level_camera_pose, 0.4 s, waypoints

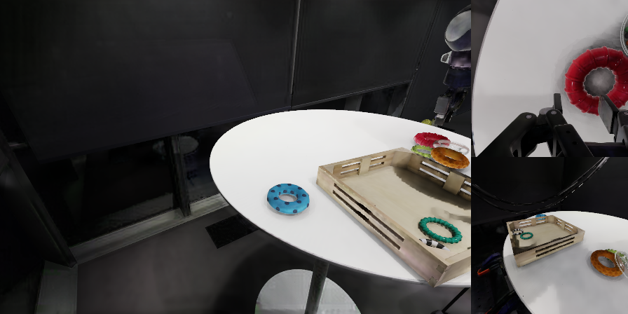R 677 284 718, 0 100 0, -86 0 -51, 42. Camera 360, -2 48 88, 100 4 0
R669571429500600500414500449042

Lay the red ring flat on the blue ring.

R669586428500600500414500449042
